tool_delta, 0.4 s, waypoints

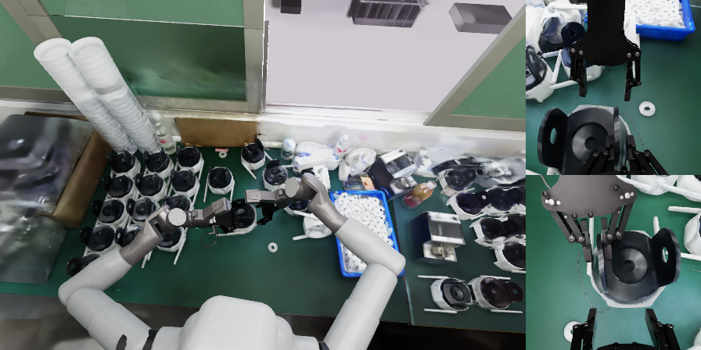R 9 998 366, -51 86 -4, -8 0 100, 58. L -68 989 331, 80 58 16, 19 0 -98, 15. Camera 1172, 2 88 48, 100 -2 0

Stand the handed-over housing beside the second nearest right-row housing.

R456453517501474498501 L486479488540499472485
